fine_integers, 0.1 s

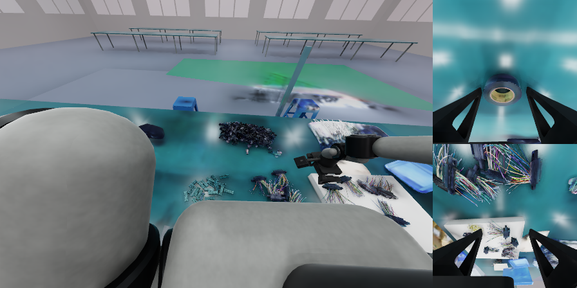R 348 -388 170, -1 -18 -98, 100 -7 0, 89. L 326 464 17, 9 -1 -100, 0 100 -1, 84. Base. Camera 61 62 650, 69 0 -73, 2 -100 1
34780,-38815,16954,22063,20517,-1966,8866,32558,46364,1736,27,30476,-101,8386,0,0,0

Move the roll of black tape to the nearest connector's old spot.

34788,-38824,16955,22040,20533,-1960,9000,32755,46276,1678,31,30453,-106,8982,0,0,0
